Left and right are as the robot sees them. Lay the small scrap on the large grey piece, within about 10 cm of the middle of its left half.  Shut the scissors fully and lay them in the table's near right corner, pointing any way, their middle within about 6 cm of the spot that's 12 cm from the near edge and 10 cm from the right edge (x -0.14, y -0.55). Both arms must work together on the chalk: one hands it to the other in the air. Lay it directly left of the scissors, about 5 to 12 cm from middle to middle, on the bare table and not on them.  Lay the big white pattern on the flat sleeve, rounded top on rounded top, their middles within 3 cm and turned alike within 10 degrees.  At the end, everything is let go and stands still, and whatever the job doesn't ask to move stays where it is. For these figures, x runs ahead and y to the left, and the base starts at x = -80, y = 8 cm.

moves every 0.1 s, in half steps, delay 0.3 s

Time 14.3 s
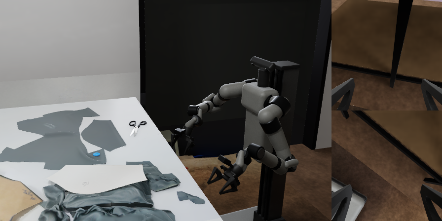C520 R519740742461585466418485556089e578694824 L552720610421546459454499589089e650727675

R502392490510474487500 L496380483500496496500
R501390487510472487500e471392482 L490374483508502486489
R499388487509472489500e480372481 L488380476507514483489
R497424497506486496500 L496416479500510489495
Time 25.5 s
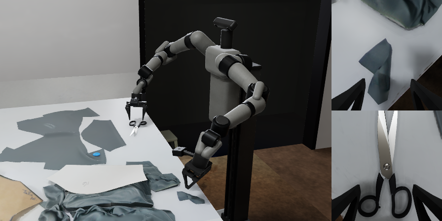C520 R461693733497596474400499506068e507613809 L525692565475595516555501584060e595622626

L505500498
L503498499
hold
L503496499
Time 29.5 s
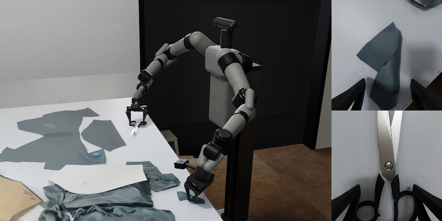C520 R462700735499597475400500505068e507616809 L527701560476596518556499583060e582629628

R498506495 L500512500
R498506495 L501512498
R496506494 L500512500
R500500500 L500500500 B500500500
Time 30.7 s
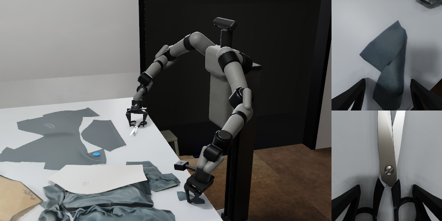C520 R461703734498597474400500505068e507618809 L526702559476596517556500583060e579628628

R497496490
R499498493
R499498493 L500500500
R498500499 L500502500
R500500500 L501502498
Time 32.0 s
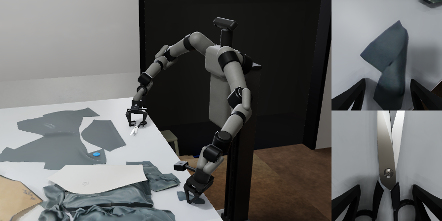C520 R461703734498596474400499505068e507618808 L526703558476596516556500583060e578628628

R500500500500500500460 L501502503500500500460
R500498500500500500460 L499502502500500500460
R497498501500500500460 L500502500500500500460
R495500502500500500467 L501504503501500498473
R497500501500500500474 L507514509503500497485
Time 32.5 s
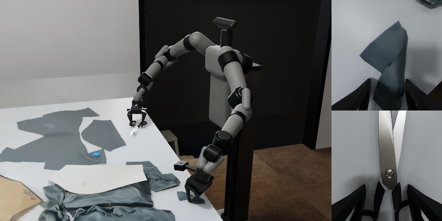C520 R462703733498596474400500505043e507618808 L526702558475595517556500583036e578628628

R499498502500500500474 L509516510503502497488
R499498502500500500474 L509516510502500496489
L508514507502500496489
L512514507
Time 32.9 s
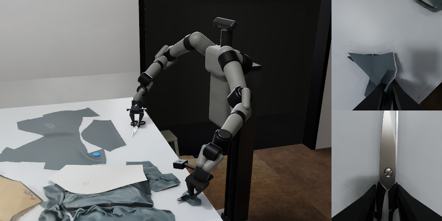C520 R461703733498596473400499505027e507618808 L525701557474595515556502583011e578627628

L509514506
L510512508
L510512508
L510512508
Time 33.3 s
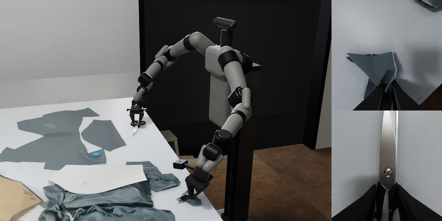C520 R461703733498596473400499505027e507618808 L525701557473595515556503583011e578627628

L509512506
L509512506
L509512506
L510512506
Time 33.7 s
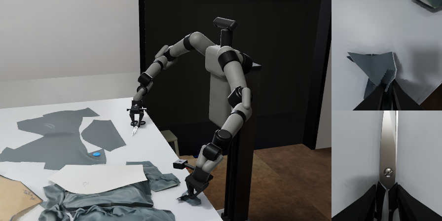C520 R461703733498596473400499505027e507618808 L525701558474595515556503583011e578627628

L510512506
L510512508
L510512506
L510512506
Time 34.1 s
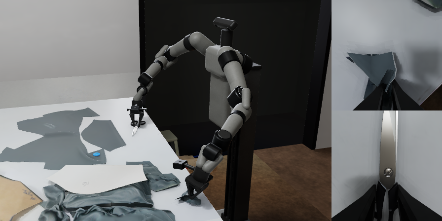C520 R461703733498596473400499505027e507618808 L524701557473595515556503583011e578627628

L510512506
L510512506
L510512506
L510512506
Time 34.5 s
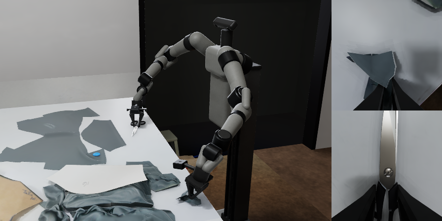C520 R461703733498596473400499505027e507618808 L524701557473595515556503583010e578627628

L510512506
L510512506
L510512506
L510512506
L510512506
L510512506
R500484500 L510488506
R500470500 L509466506
R498446510 L510424497
R494428521503498499490 L505382487
R485442537504498500490 L498378488
R481464546504498500490 L491398494
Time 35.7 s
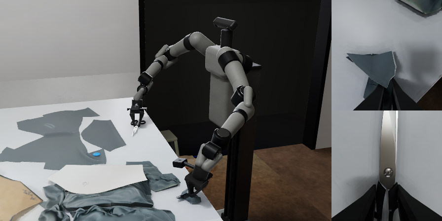C520 R462701734498596473400499504027e508617809 L525699561475595518557499582010e582625627

R488478547504496500490 L484416508
R492486529 L490450509
R490484530 L476458516497502501490
R491486537501500498490 L459456527497504503490
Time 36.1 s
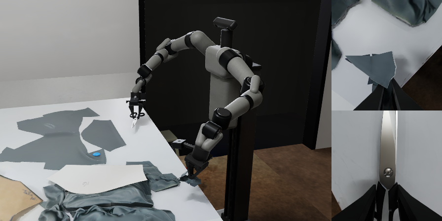C520 R460693740500597476400501502027e509609812 L523680560475595516556500583010e589615625

R488484551 L442450537495506507490
R492486531 L463460517496502505490e500472500
R490486530503502499490 L466470521495502502490e496474500
R488484534503502499490 L452470528494502504490
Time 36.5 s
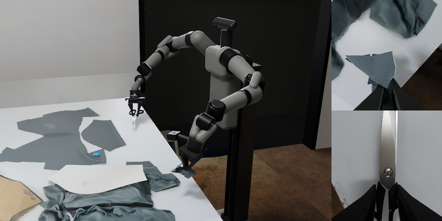C520 R459692747501597477400501501027e512605815 L518674565475595517558500582010e590611625

R483482547502504501490 L438466542495506507490
R486484533 L455472525497504507490
R487486531502506501490 L459478527
R490488535 L451478536497500503490
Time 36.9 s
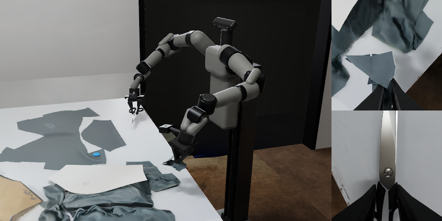C520 R458691754502598479400502502027e514603817 L510670571474596515559503580010e589608625

R486486546500506500490 L437474550497504507490
R488488534500506500490 L455474531497504507490
R490488530500508500490 L461478527
R491488533500508500490 L453480537497500503490
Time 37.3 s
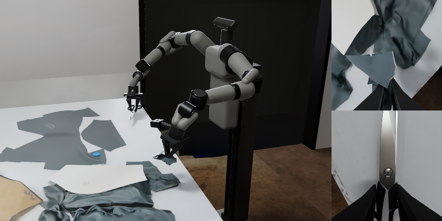C520 R455690762500598480400501505027e516600818 L501668578472595515560505580010e587609625

R483486547502510501490 L436476552497502507490
R486488533499508502490 L457478532498502506490
R488488530499508502490 L460480529498500506490
R488490534500510500490 L454480538
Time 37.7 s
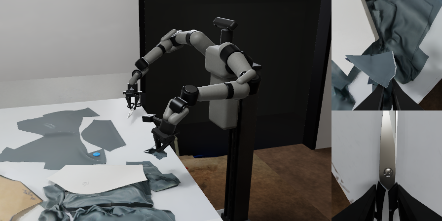C520 R453690769499598481401501510027e518597820 L492666585470594514560507579010e584610625

R482488544499512502490 L440478551500502506490
R487488531499508502490 L457480536500502506490
R487488531499510502490 L461480532498500506490
R484490534499512502490 L454482538498498506490
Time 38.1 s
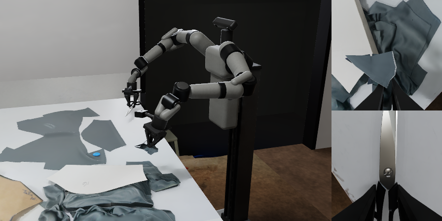C520 R452689776499598481401502516027e519596821 L484664593468594514560509580010e580611626

R479488547500514504490 L439480555499500508490
R485488531500510504490 L458482539500500506490
R486488529498510504490 L462484534500498506490
R484490534497512501490 L456484538500496506491
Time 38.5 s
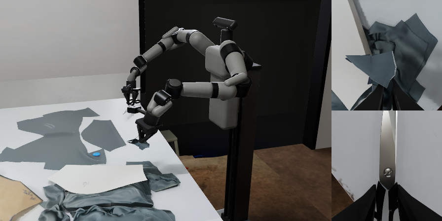C520 R450689784497598481403502523027e520594821 L475663600465593514559510580010e575613627

R481490548499516502490 L445484555501498507491
R488488530499510502490 L462484541
R488490525498510504490 L464484535500498506491
R482490534498514504490 L458486539500494506491
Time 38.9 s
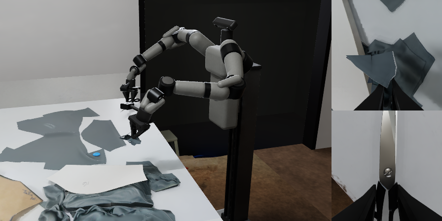C520 R447689791495598481405501531027e521593822 L467663609462591515557511581010e570615629

R481490548500518504490 L446488558503494508491
R485488531498512504490 L465488540502498505491
R485488526498510504490 L467488534501496507491
R483490532498514504490 L462490536501492507491
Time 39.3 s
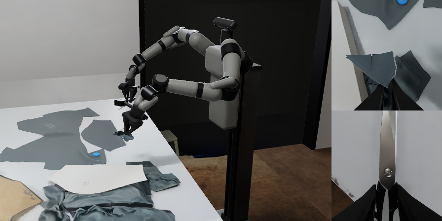C520 R445689798493598482408500539027e522593822 L459662618458590515555511583009e564618632

R481490542499518504490 L450494555503494508491
R487490527499510502490 L466492536502496505491
R486488524498510504490 L469492533502494505491
R484490528497514503490 L463496539503488508491
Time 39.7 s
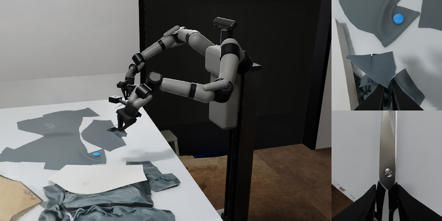C520 R443689805490598482412500547027e522593823 L451662627454587516552512585009e558621635

R480488539499518504490 L453496559505488509491
R486490524498510504490 L471496540504494506491
R487492521498510504490 L472496536504494506492
R484492528498514504490 L466498536506488507492
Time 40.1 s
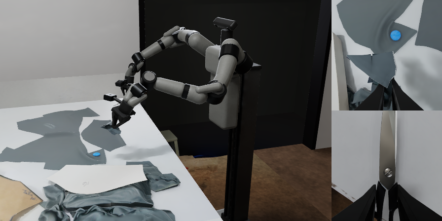C520 R441689811488598482416500555027e522593823 L444663636450585516547511587009e552624640

R481490537499518504490 L457502558508488507492
R485492520497512501490 L471500540504492506492
R486494518497512501490 L474500537504492506492
R485496520497514501490 L468502537506486507492
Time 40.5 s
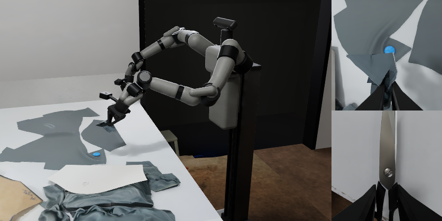C520 R440689818486598484422499562027e522594823 L437664646446582516542510590009e546629646

R486496529497516501490 L462508558510486508492
R490494513497510501490 L474504543507492505492
R490494513497510501490 L476504538507490505492
R487496521496514500490 L470506537506482507492
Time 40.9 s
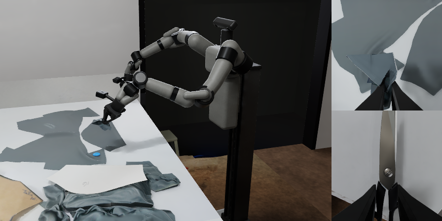C520 R437689825483597485428498569026e521595823 L430666655441579515535508593009e541634653

R484496528497516503490 L469512556510484508492
R490496513497512501490 L479510546509492506492
R493496508496510500490 L484506530505492504492
R490494509497510501490 L483502515502488505492
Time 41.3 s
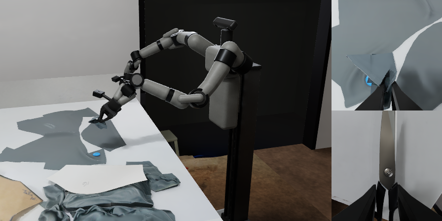C520 R436689831481597486434498575026e520597822 L424667665436575514526504596009e536639662

R489492511497508501490 L481500525504490506492
R491494505497506501490 L485502522505492504492
R492494503497506501490 L487500510503494503492
R493494501 L491498507503494503492
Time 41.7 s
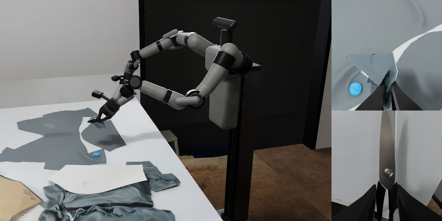C520 R435690835480597487439498579026e519598822 L421670673433573513521501598009e534642670

R492494499497504501490 L491498505501494503492
R494494498 L491498505
R496494500497504501490 L491498505501496503492
R493492501497506501490 L490496503500494504492
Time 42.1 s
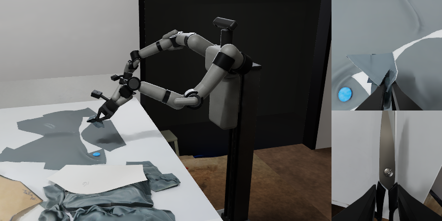C520 R434690837479597487442498581026e519599822 L419671677432572513517499599009e533644675

R493492497 L494498498
R494492493 L498498495
R497492492 L500496489
R496492494 L500494489
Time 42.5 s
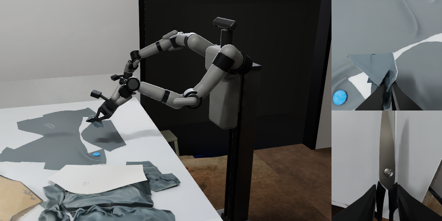C520 R434690838478597488443498582026e518600822 L417672680430571512515498599009e532644678

R496492494 L498494488
R496492494 L498494488
R496494494 L499494491
R497494497 L500494496
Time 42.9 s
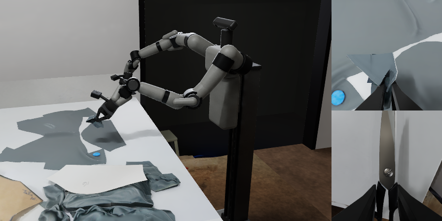C520 R434690838478597487444498583026e518600822 L417672680430571512515498599009e532644678

R497496497 L500496496
R496496499 L499496497
R498496499
hold
hold
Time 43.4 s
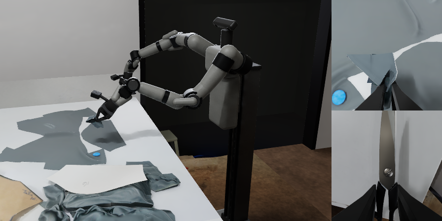C520 R434690838478597487444499583026e518600822 L417672679430571511514498599009e532644678

hold
B505500500
B510500500
B515501500
B518501500
B519501500
B519501500
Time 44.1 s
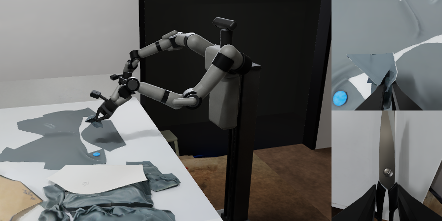C520 R432689837478597487444499583026e517600821 L416672679430571511514498599009e531644678

B519501500
B519502500
B519502500
B519502500
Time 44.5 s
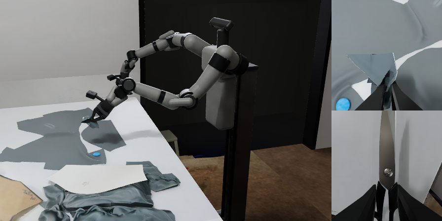C520 R428689835478597487444499583026e513600820 L412672677430571511514498599009e526644676

B519502500
B518502500
B518502500
B518502500
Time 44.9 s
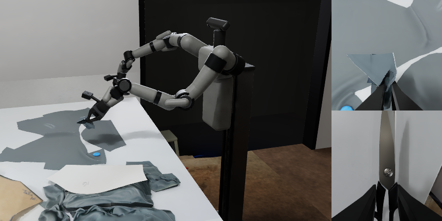C520 R423689833478597487444499583026e508600818 L407672675430571511514498599009e522644674

B519502500
B519502500
B519502500
B519502500
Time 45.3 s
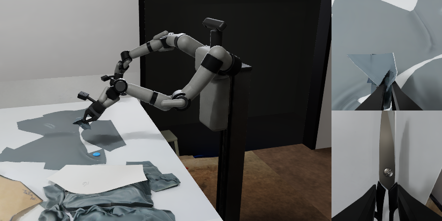C520 R419689831478597487444499583026e504600816 L403672673430571511514498599009e518644672

B519502500
B519502500
B519502500
B519502500
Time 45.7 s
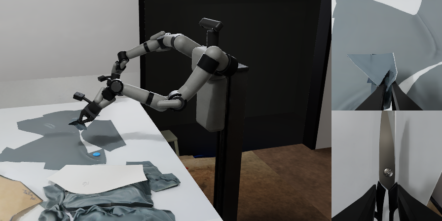C520 R415689829478597487444499583026e500600813 L398672671430571511514498599009e513644670

B519502500
B519502500
B519502500
B519502500
